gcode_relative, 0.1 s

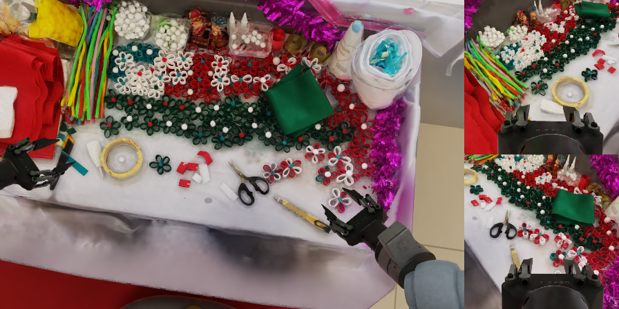R 455 -288 94, 53 44 -72, 72 -69 10, 53. L 471 288 98, 55 -44 -71, -69 -72 -9, 58. Camera 289 -96 1029, 24 3 -97, 14 -99 0

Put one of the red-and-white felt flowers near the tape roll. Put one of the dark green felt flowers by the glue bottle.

T1 G91 G1 X8.3 Y7.2 Z-4.9 A-2.4 B1.4 C6.2 S52.0
T2 G91 G1 X10.0 Y-5.5 Z-4.7 A2.1 B1.5 C-5.6 S58.2
